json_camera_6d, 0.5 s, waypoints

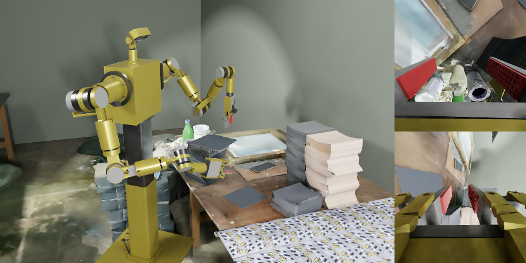R 168 190 1792, 64 9 76, 25 -96 -9, 32. L 200 -37 2218, -1 94 34, -38 32 -87, 83. Camera 987, 0 -94 -34
{"right": {"position": [0.168, 0.190, 1.792], "rotation": [-0.724, -0.247, 0.644, 0.248, -0.964, -0.092], "gripper": 0.032}, "left": {"position": [0.200, -0.037, 2.218], "rotation": [0.925, 0.138, -0.353, -0.379, 0.316, -0.870], "gripper": 0.083}}

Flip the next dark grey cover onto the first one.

{"right": {"position": [0.128, 0.102, 1.823], "rotation": [-0.821, -0.194, 0.537, 0.103, -0.975, -0.196], "gripper": 0.034}, "left": {"position": [0.200, -0.037, 2.218], "rotation": [0.925, 0.138, -0.354, -0.380, 0.316, -0.869], "gripper": 0.083}}
